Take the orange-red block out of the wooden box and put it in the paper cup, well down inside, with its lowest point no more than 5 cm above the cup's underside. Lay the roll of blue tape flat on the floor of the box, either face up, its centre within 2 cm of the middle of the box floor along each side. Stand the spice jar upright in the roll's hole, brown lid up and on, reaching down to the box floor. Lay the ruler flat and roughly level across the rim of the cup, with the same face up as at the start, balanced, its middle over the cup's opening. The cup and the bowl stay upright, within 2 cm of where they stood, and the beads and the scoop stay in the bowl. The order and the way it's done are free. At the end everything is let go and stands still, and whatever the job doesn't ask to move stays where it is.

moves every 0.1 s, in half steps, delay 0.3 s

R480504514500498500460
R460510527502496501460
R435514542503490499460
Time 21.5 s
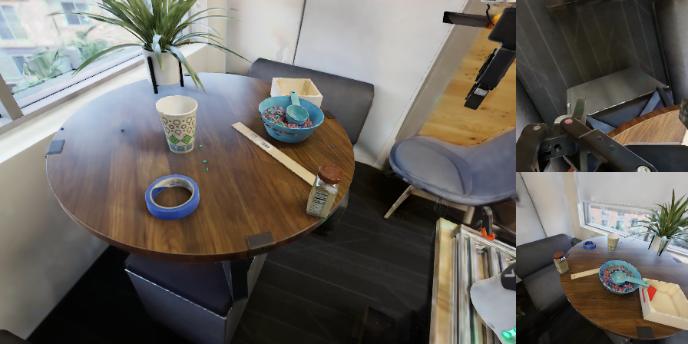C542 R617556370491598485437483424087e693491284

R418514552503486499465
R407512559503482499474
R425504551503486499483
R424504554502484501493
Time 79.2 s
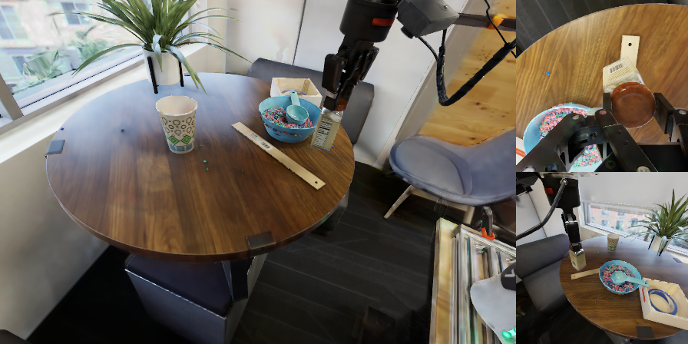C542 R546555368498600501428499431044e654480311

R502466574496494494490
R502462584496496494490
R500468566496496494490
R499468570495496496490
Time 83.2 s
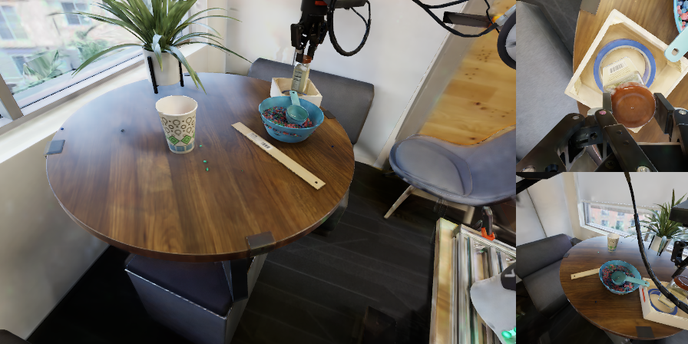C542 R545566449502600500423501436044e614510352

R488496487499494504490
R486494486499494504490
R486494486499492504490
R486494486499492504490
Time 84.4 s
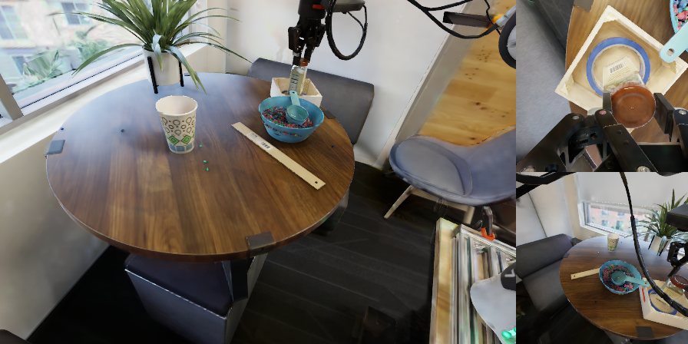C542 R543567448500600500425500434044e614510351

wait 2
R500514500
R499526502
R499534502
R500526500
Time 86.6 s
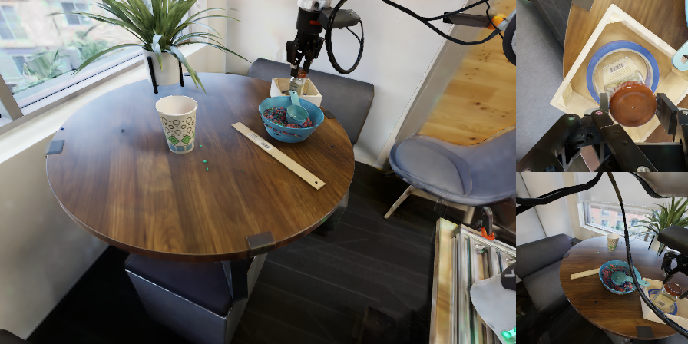C542 R543576448500600500425500434057e613509350

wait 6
R498482499
R499464497
R495442474
R493426450
R492430424500500500484
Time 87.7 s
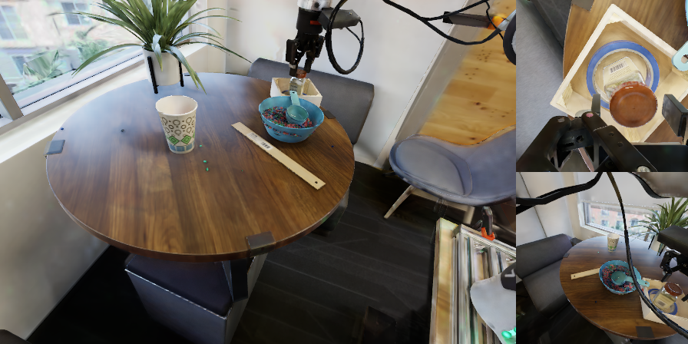C542 R543575448500600500425500434062e614508350

R497442407499502497484
R502456398500504496487
R505468397500506496500
R502476398501506498500
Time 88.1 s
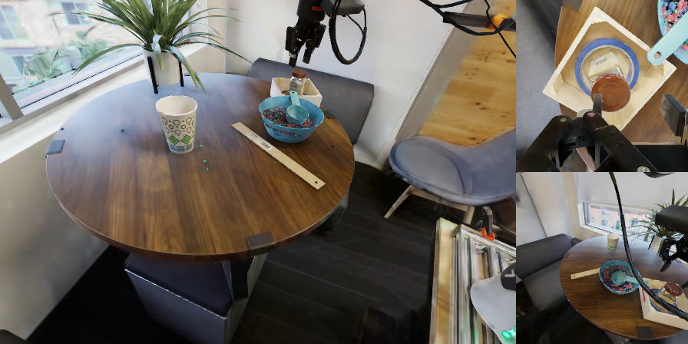C542 R540565441497600501427499432050e616503345

R501480402503508499500
R501484402503508499500
R498488403504508500500
R498488403504506500500
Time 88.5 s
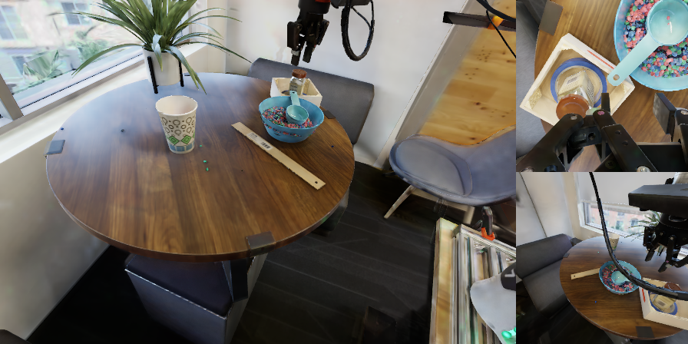C542 R538560426497600501427499432046e620495336

R496494404504506500500
R496498404504508500500
R497500407506508500500
R496508411506508500500
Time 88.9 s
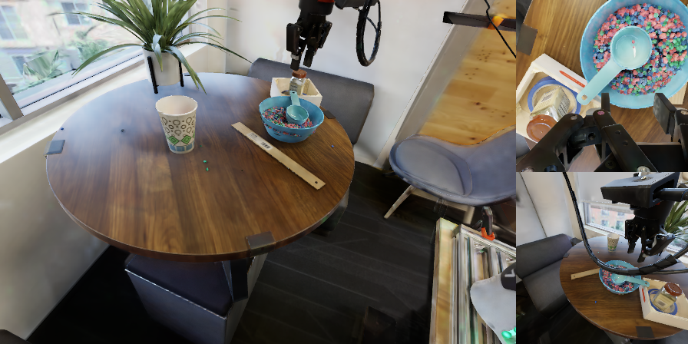C542 R535558411497600501427498431046e626489328

R497516411506508500500
R496522415506508500500
R498534420506508500500
R498544426506508502500
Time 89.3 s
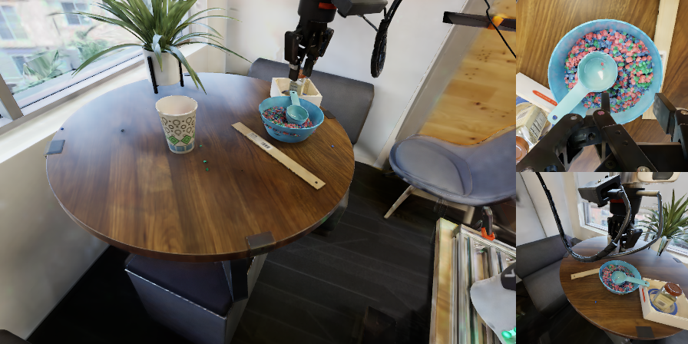C542 R533559395496600502427499432046e632485322

R499550431506508502500
R501560442506508502500
R501568451506508500500
R502572460506508500500
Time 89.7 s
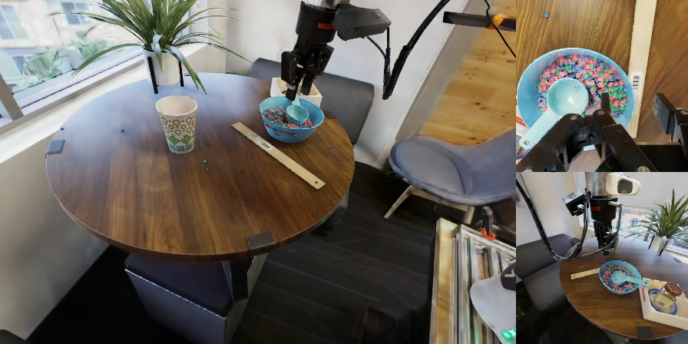C542 R531566382495600503427499432046e636483318

R502574471506506500500
R500568483506506502500
R501558492504508501500
R501548498504508501500
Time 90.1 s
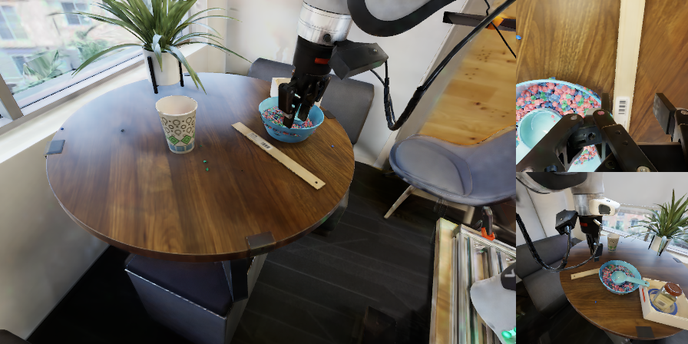C542 R531578373495600504427499432046e637483316

R497536503504508500500
R493530506504508500500
R490524509504506500500
R489522513504506500500
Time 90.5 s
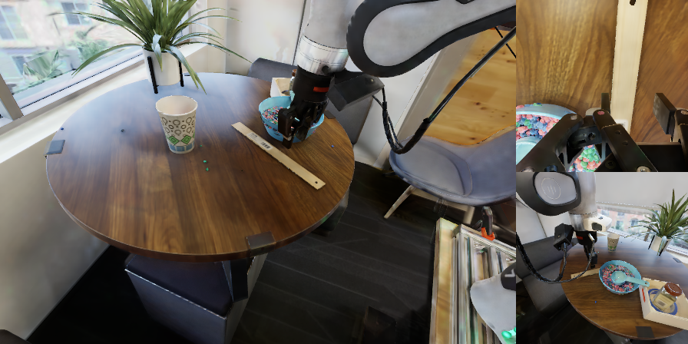C542 R532587371494600504427498432046e637483316

R488522515504506500500
R488522515504506500500
R488522515504506500500
R486520514503506497500
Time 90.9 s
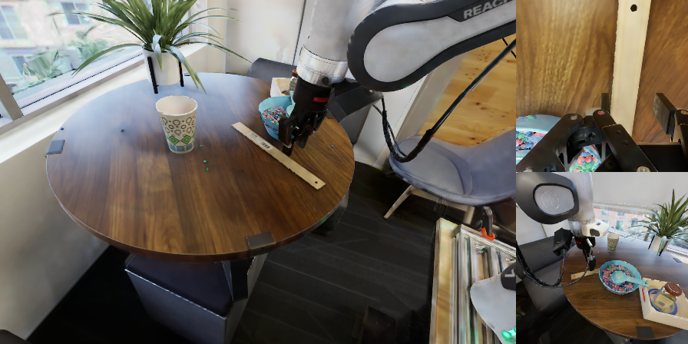C542 R532590370493600505427498432046e637483316

R486514514503506497500
R485508516503508499500
R485504516504508500500
R485500516504508500500
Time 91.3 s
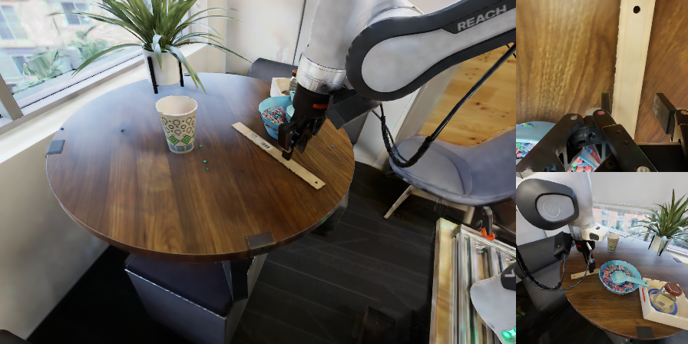C542 R533593369493600505427499432046e636483316

R487500517503506499500
R488500515503506499500
R488500515503506499500
R488500515
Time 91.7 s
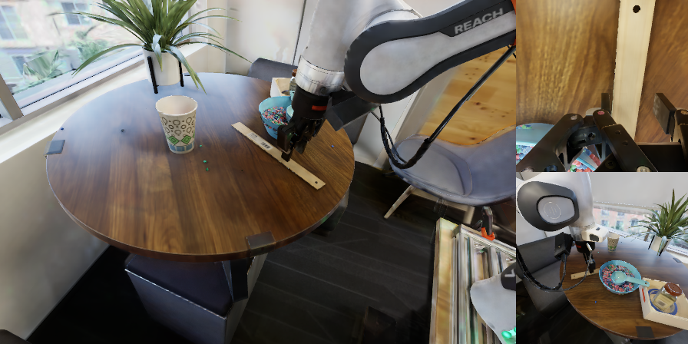C542 R532593370493600505427498432046e636483316

R489500511
R493500508
R498500506
hold
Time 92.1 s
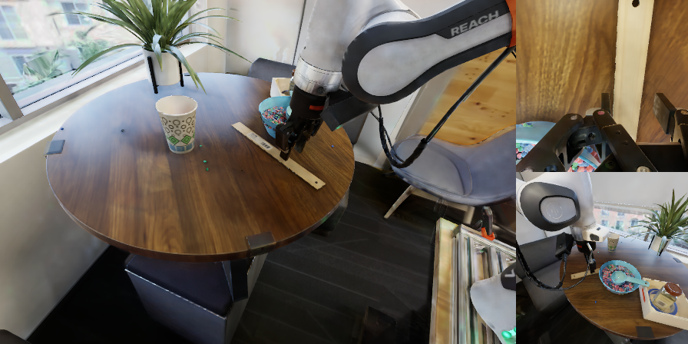C542 R531594371493600506425499434046e635483317

R504498501
R506498500
R506498500
R505498498
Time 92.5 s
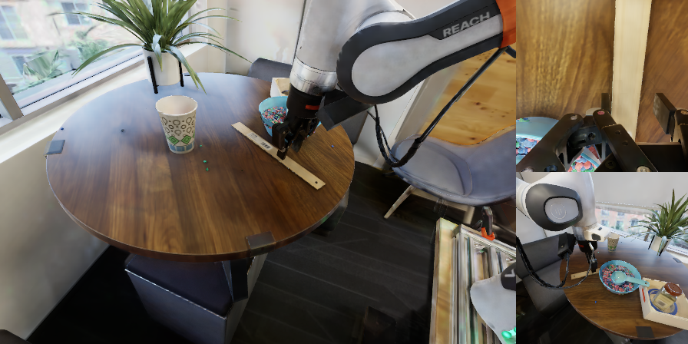C542 R530594372493600507425500434046e633484317

R505498498
R505498498
R505498498
R505498498
R503498497
R503498497
R503498497
R503498497
R501496498
R501496498
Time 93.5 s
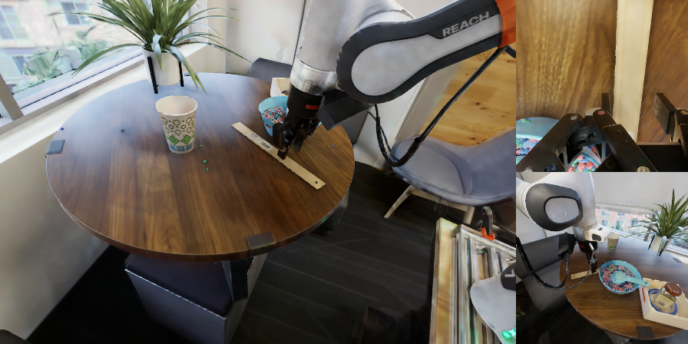C542 R531594372494600507425500434046e634484317

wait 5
R501510496
R504518495
R504524495
R501528496
R499530497
R496528500
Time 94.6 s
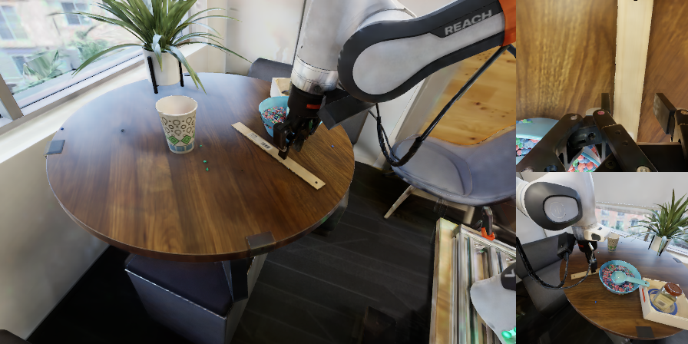C542 R531594371494600506425500434046e634484317

R490530503
R488532504
R485532505
R485526505
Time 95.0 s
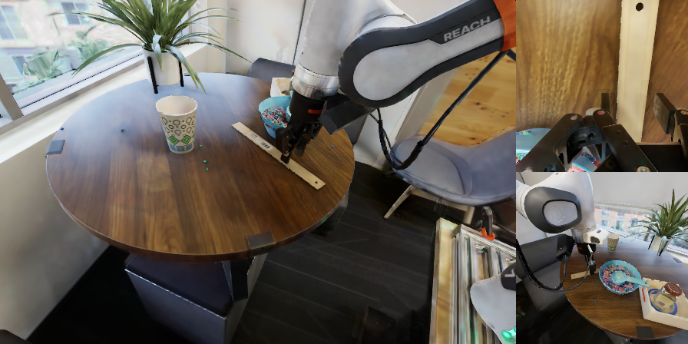C542 R533596370496600505425501434046e633484317

R485520505
R487516506
R487514506
R487514506
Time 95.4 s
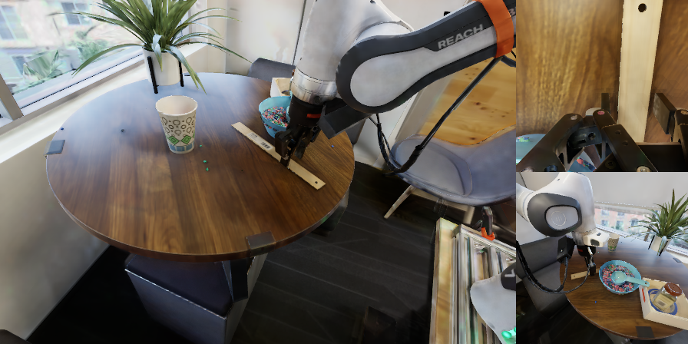C542 R533598370496600506425501434046e633484317

R490514505
R493510502
R496506500
hold
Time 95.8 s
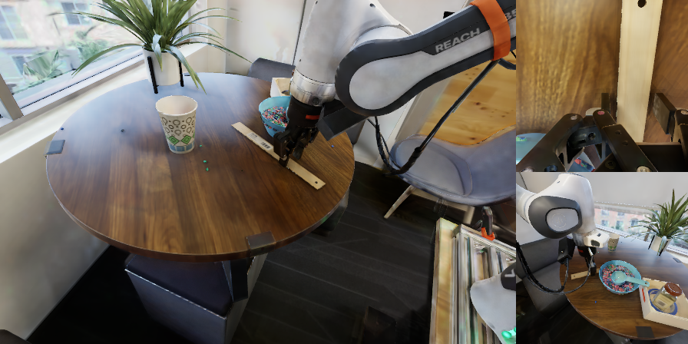C542 R531599371494600507425500434046e632484318

hold
hold
hold
R501498498500500500460
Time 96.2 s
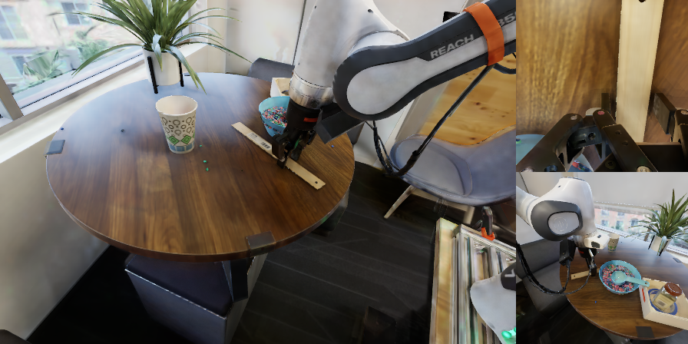C542 R531600371494600507425500434046e631485318

R501498498500500500460
R501498498500500500460
R504502500498500499466
R504502500499500497470
R504502500499500497470
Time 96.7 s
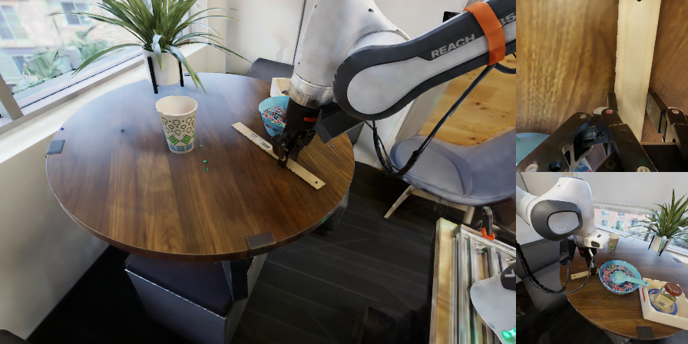C542 R530600371493600507425500434030e631485318

R504502500499500497470
R504502500
R504502500
R504502500
R504502500
R494490489
R482478480
R477452483500498500490
R470428489500494500490
R456390503501486503490
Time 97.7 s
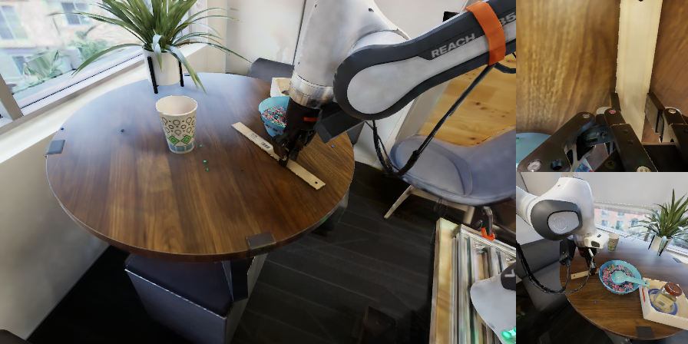C542 R531600371494600507425500434030e631485318

R446360514501478503490
R429344513501472503490
R415342508501468503490
R393360500501466503490
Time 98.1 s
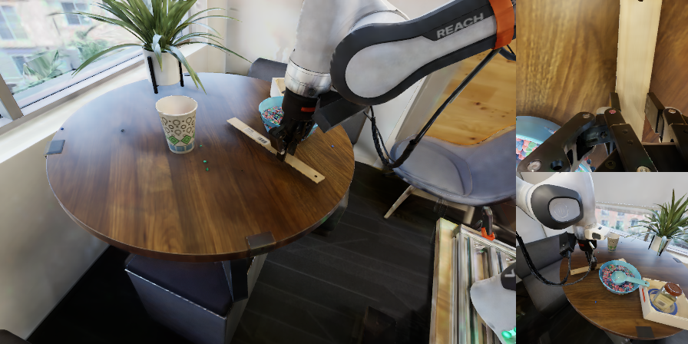C542 R527590370495600506429501430030e632485317

R372382494501466503490
R364426497500470500490
R364462504501474498490
R365484511501476498490
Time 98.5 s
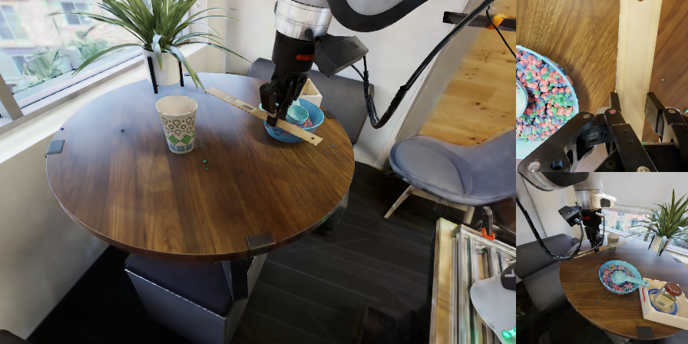C542 R516568370492600505442499419030e628486318

R392492513502482501490
R397498518502482501490
R404498521502484501490
R407498520501484503490
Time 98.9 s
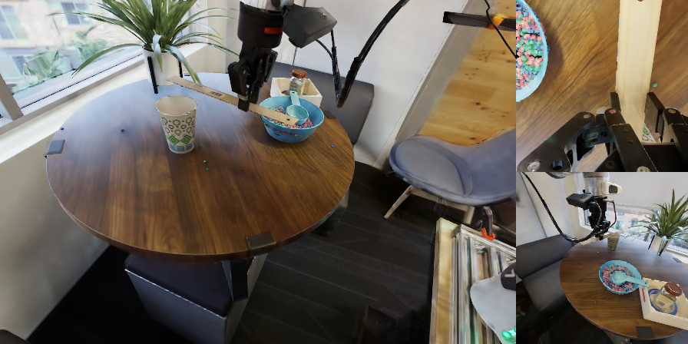C542 R500564370493600503452499412030e617492321

R413498520501486503490
R427496517501490503490
R438492517503494503490
R445490515502496505490
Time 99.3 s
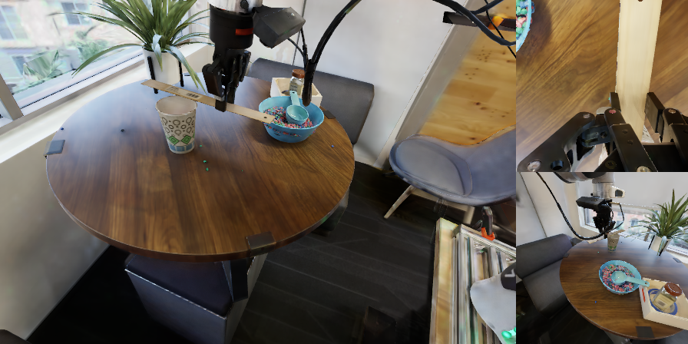C542 R490567372493600503460500409030e607500324

R451488511502496505490
R458486510
R460486508
R460486508
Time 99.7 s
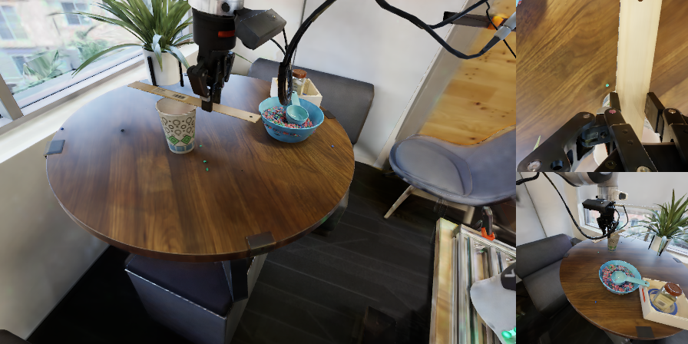C542 R484568374493600503462500407030e600507327

R462488509
R465488508502498505490
R471488504
R476486502
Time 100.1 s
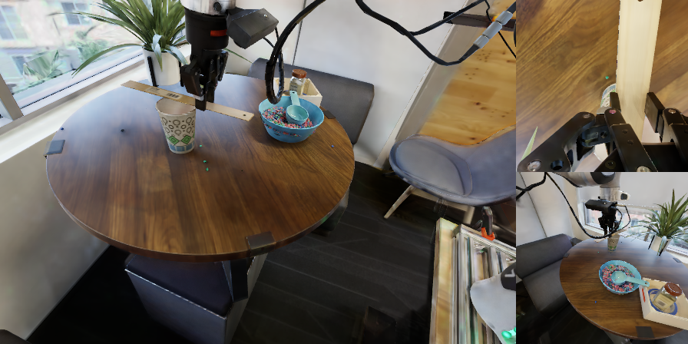C542 R481568375493600503463500407030e597511328

R481484499
R484482498
R485482499
R485484499
